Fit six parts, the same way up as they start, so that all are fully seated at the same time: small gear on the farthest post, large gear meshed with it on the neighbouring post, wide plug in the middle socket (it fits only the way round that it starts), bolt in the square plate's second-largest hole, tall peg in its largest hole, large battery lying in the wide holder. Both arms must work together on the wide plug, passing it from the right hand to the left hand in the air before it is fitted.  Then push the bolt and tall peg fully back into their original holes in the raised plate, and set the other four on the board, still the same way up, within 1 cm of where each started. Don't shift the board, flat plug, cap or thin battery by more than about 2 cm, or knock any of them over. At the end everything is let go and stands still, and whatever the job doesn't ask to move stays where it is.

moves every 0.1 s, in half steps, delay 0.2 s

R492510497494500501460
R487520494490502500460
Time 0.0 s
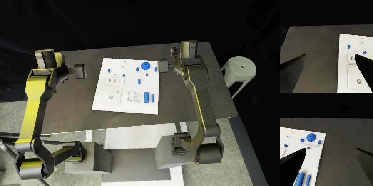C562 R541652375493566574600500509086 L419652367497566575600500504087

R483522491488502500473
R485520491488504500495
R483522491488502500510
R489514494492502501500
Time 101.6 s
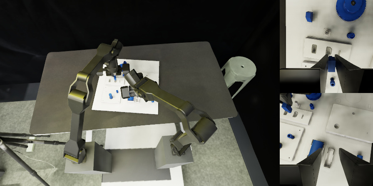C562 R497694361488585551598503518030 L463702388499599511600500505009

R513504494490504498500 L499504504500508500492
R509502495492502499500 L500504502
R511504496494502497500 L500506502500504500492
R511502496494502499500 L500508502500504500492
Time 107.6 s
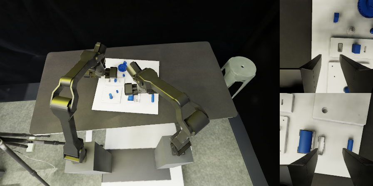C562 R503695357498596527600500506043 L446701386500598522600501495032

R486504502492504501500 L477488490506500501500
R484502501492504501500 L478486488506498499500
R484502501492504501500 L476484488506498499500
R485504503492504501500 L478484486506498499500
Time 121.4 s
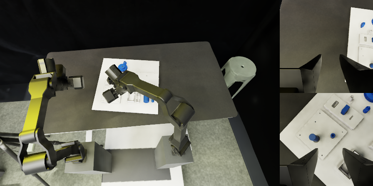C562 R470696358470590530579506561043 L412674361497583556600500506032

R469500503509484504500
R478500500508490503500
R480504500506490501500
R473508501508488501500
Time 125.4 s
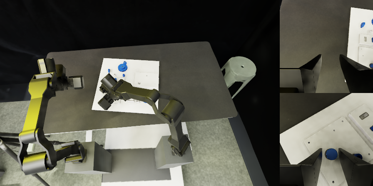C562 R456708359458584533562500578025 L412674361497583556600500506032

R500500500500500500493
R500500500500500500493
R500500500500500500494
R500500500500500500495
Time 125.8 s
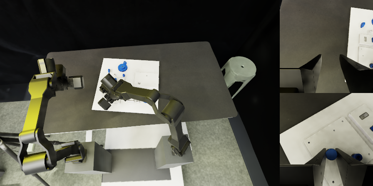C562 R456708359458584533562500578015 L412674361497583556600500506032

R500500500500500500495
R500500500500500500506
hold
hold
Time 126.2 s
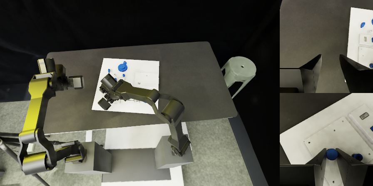C562 R456708359458584533562500578014 L412674361497583556600500506032

hold
R502482500500500500490
R504466501
R511466506500504500490
R518478511498506500490
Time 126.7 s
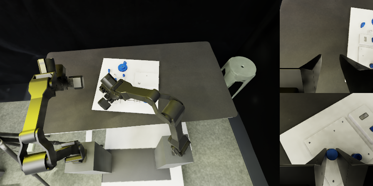C562 R457705359458584533562500578013 L412674361497583556600500506032

R522486512498508500490
R522484512500506500490
R524484512500506500490
R515490509
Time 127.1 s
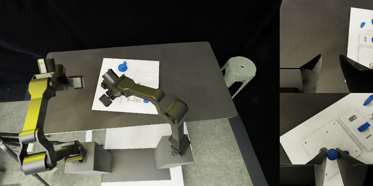C562 R461702361460585534565500576013 L412674361497583556600500506032

R517494509498506500490
R520494512498506500490
R526496515498508498490
R526494515498508498490
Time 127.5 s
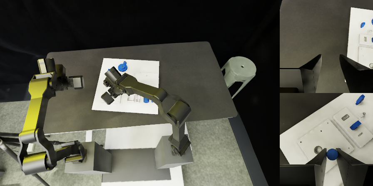C562 R464700363461585535568500574013 L412674361497583556600500506032

R524492514500508500490
R524492514500508500490
R526496515498508500490
R517496509
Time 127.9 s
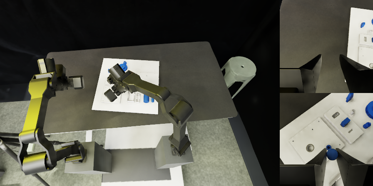C562 R469699366464586536571501570013 L412674361497582556600500506032

R517498509498504500490
R522496514500506500490
R526498515500508498490
R526498515498508498490
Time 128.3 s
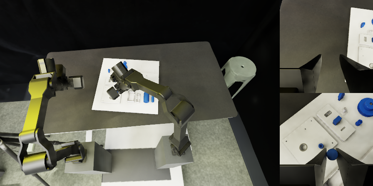C562 R474699369466587537575501567013 L412674361497582556600500506032

R524498514498508500490
R526498515498508500490
R528498515500508500490
R517498509
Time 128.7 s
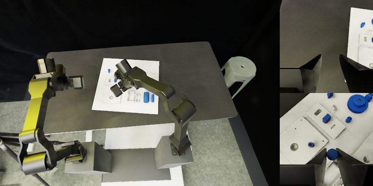C562 R478699371469587538578501563013 L412674361497582556600500506032

R518500511498506500490
R522502512498506498490
R526500515498508498490
R526502515498508500490
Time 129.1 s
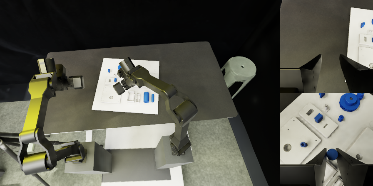C562 R483699374471588539581501559013 L412674361497582556600500506032

R526502515498508500490
R524502514500506500490
R522502512500506500490
R519504509498506498490
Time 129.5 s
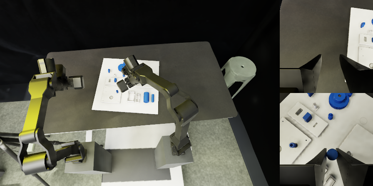C562 R488699377474588539584501554013 L412674361497582556600500506032

R515504509
R515506509500504500490
R515508509
R513508508498504500490
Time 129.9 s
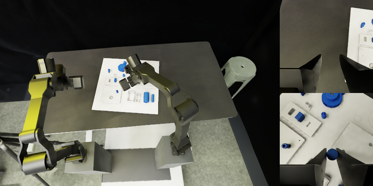C562 R491700379475589540585501552013 L412674361497582556600500506032

R511506506
R509504506500504500490
R507504505
R507504505
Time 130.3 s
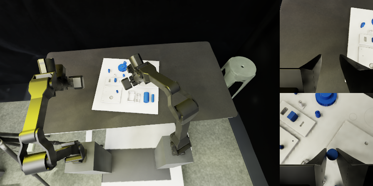C562 R494701380477589540587501550013 L412674361497582556600500506032

R508504503498502500490
R508504503
R505502505
R505502505500502500490
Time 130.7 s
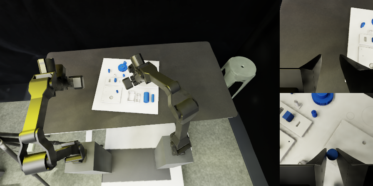C562 R495702381477589540587501549013 L412674361497582556600500506032

R508504503
R508502503500504500490
R507504505
R507504505
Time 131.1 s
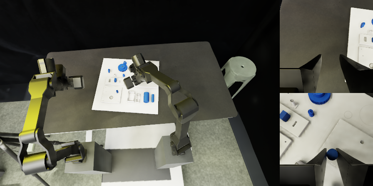C562 R497703382478589540588501547013 L412674361497582556600500506032

R506504503
R506502503500502500490
R504502503
hold
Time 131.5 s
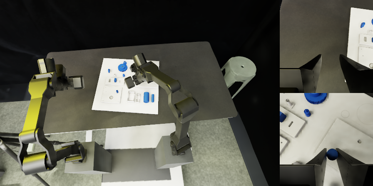C562 R498703383479589540589501546013 L412674361497582556600500506032

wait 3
R500502500
R500506502
R500506500
R500506500
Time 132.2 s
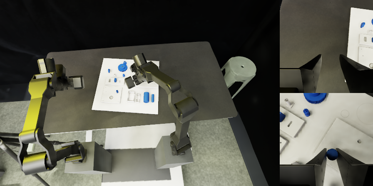C562 R498704383479589540589501546013 L412674361497582556600500506032

R500504500
R500504500
R500504500
R500504502
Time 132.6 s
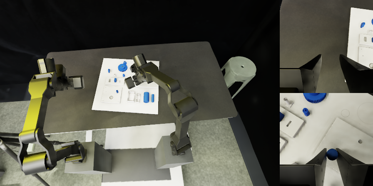C562 R498705383479589540589501546013 L412674361497582556600500506032

R500504502
R500502502502500500490
R500502500506500501490
R502502498508500503490
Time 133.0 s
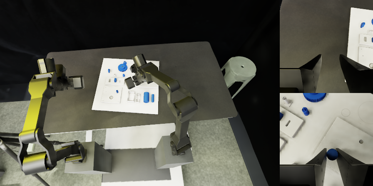C562 R498706383479589540589501546013 L412674361497582556600500506032

R502502498509500506490
R503502496509500506490
R500504498509500504490
R500504498508500503490
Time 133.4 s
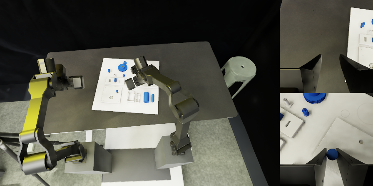C562 R498706383477587544589500546013 L412674361497582556600500506032

R500508498
R500508500
R500506500
R500506500
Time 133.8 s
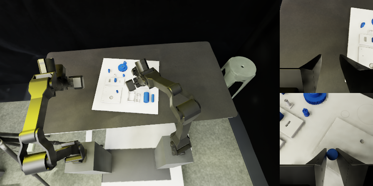C562 R498707383475584548589500546013 L412674361497582556600500506032

R500506500
R500506500
hold
hold
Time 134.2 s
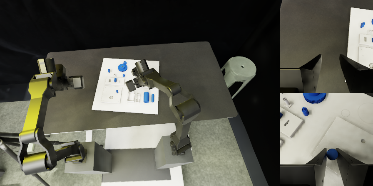C562 R498708383475584548589500546013 L412674361497582556600500506032

hold
R500500500500500500520
R500500500500500500520
R500498500500500500518
hold
R500478498
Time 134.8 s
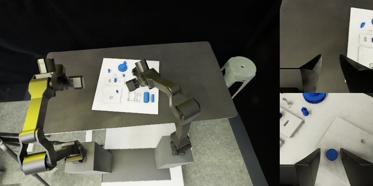C562 R498708383475584548589500546034 L412674361497582556600500506032

R500454498
R491442494500498500500
R482446489500494500500
R474466487500492500500
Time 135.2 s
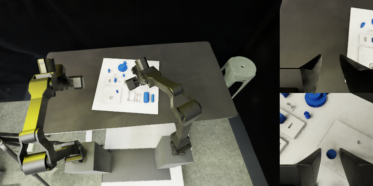C562 R498703383475584548589500546032 L412674361497582556600500506032

R474486487500492500500
R474494487502494500500
R474494487500494500500
R472494487500492500500
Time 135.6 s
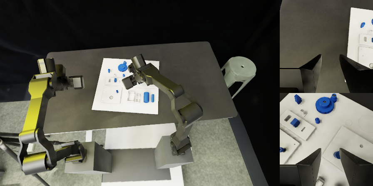C562 R493697381473584547586500550032 L412674361497582556600500506032

R474494487500492500500
R476496488500494500500
R477496490500494500500
R475498490500494500500
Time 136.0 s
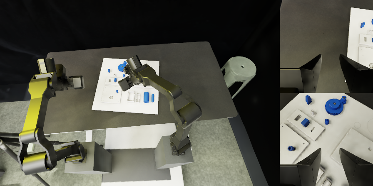C562 R488696378470584545584500555032 L412674361497582556600500506032

R474500487500494500500
R472500487500492500500
R474502487500492500500
R474502487500494500500
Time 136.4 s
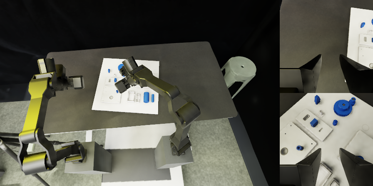C562 R482696375468584543580500559032 L412674361497582556600500506032

R474502487500494500500
R481500493
R481502493500496500500
R477506490500494500500
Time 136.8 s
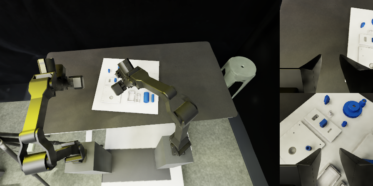C562 R478697373466584542578500563032 L412674361497582556600500506032

R474508487500492500500
R474508487500492500500
R473508489500494500500
R475506490500494500500
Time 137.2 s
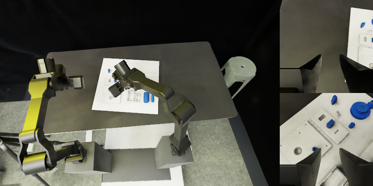C562 R473699371465584540575500566032 L412674361497582556600500506032

R477506490502494500500
R485504493
R491508496
R492514497500498500500
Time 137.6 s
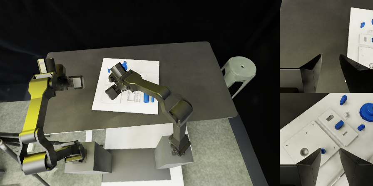C562 R468700369462584539572500569032 L412674361497582556600500506032

R492514497
R491514496500496500500
R492512497
R492512497
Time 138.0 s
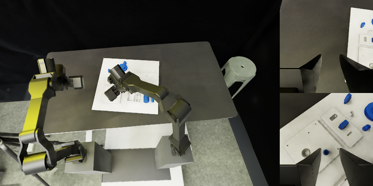C562 R467702368462584539572500570032 L412674361497582556600500506032

R494510497
R494510497498498500500
R498506498
R498504500
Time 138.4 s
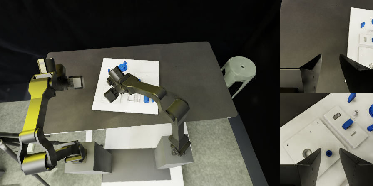C562 R466705368462584538570499571032 L412674361497582556600500506032

R500506500
R500510500
R500508500
R500508500
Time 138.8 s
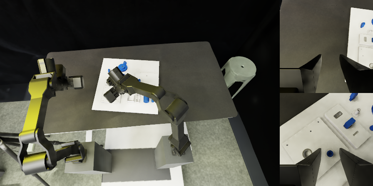C562 R465706368462584538570500571032 L412674361497582556600500506032

R500508500
R500510500
R500510500
R500508500
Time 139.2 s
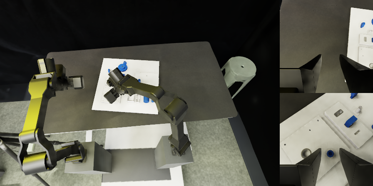C562 R465708368462584538570500571032 L412674361497582556600500506032

R500508498
R500506498
hold
hold
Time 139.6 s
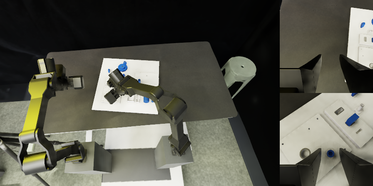C562 R465710367462584538570500571032 L412674361497582556600500506032

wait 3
R500498500500500500495
R500498500500500500495
R502500500500500500493
R500500500502500500493
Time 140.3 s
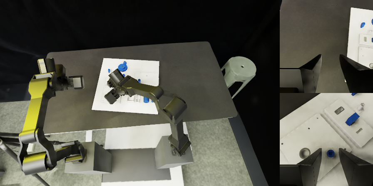C562 R466710367462585538570500571023 L412674361497582556600500506032

R498500500500500500493
R500498500500500500495
R500498502500500500493
R500502500500500500495
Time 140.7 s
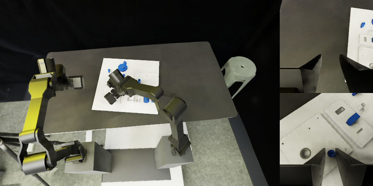C562 R465710367462584538570500571014 L412674361497582556600500506032

R500502500500500500495
R500500500500500500495
R500500500500500500495
R500500500500500500506
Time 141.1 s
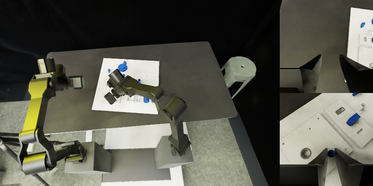C562 R465710367462584538570500572009 L412674361497582556600500506032

hold
hold
hold
R502482500500500500490
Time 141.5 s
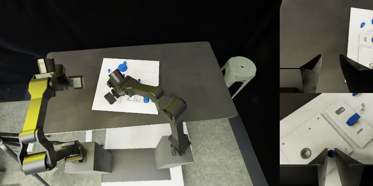C562 R465710367462584538570500572009 L412674361497582556600500506032

R504462501
R513466508500504500492
R520480514498506500492
R524488516498508500492
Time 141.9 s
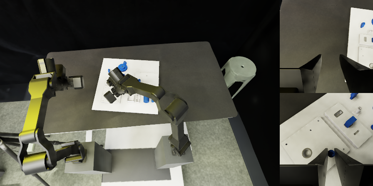C562 R466706368462584538570500571009 L412674361497582556600500506032

R524486514498506500492
R524486514498506498492
R518488511498506500492
R520492514498506500492
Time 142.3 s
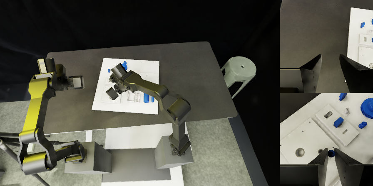C562 R471703371465585538574500568009 L412674361497582556600500506032

R522494516498506500492
R523494518498508498492
R523494518498508500492
R524496516498506500492
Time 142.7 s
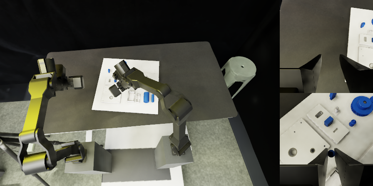C562 R476702374468586539577500564009 L412674361497582556600500506032

R525494517498506500492
R525496517496506497492
R524494516496508497492
R524496514498508500492
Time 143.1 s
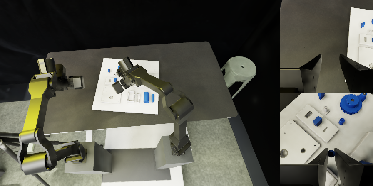C562 R481701377471587539580501559009 L412674361497582556600500506032

R524498514498506500492
R524500516498506500492
R525498519498508498492
R524500516496508497492
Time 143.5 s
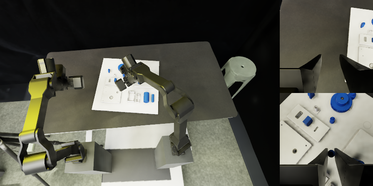C562 R486701380473588538583501555009 L412674361497582556600500506032

R524498516498506500492
R525498517498506500492
R526500515498508498492
R524498516498508498492
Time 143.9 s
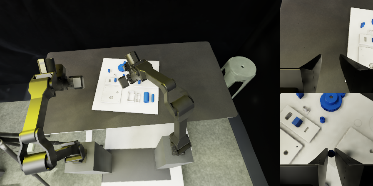C562 R490701383476589538586501552009 L412674361497582556600500506032

R524500516496506499492
R525498519498506500492
R525500517498508498492
R524502516498508498492
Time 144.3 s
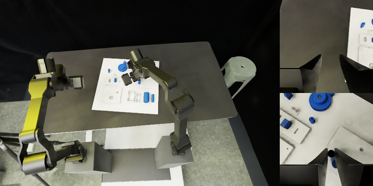C562 R495701386479590538588501547009 L412674361497582556600500506032

R525500517496508499492
R525500517498506500492
R522500516498506500492
R512500510
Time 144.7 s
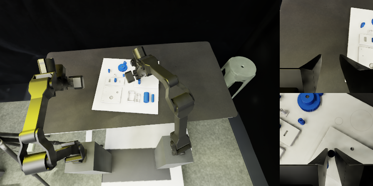C562 R500701390482591537590501543009 L412674361497582556600500506032

R512502510498504500492
R515504509
R514504511498504498492
R515506509498504498492
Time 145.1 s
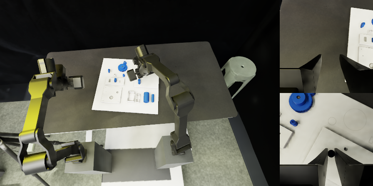C562 R503702392484592536592501539009 L412674361497582556600500506032

R512504510500504500492
R511506508500504500492
R509504508
R509502506498502498492
